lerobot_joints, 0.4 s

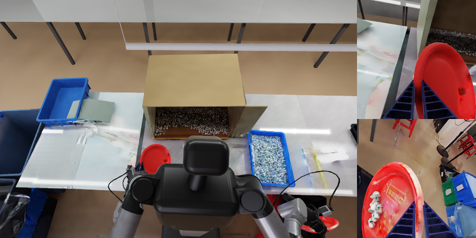R joints 43 -38 -19 -98 11 66 -16, -93 -733 68, -23 -85 -48, -84 -7 54, 13. L joints 62 29 -4 -132 25 -15 82, 220 308 150, 96 -2 -26, 3 -98 19, 13. Camera -194 44 1327, 53 4 -85, 4 -100 -2
{"right_j1.pos": 43.0, "right_j2.pos": -38.2, "right_j3.pos": -18.8, "right_j4.pos": -97.8, "right_j5.pos": 11.2, "right_j6.pos": 65.7, "right_j7.pos": -16.1, "right_grip.pos": 13, "left_j1.pos": 62.4, "left_j2.pos": 28.6, "left_j3.pos": -4.0, "left_j4.pos": -132.2, "left_j5.pos": 24.5, "left_j6.pos": -14.8, "left_j7.pos": 81.5, "left_grip.pos": 13}

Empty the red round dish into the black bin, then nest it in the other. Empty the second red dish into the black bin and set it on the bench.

{"right_j1.pos": 36.2, "right_j2.pos": -38.5, "right_j3.pos": -11.0, "right_j4.pos": -89.1, "right_j5.pos": 21.0, "right_j6.pos": 68.8, "right_j7.pos": -17.5, "right_grip.pos": 0, "left_j1.pos": 60.8, "left_j2.pos": 31.5, "left_j3.pos": -3.2, "left_j4.pos": -132.0, "left_j5.pos": 29.4, "left_j6.pos": -9.3, "left_j7.pos": 76.3, "left_grip.pos": 0}
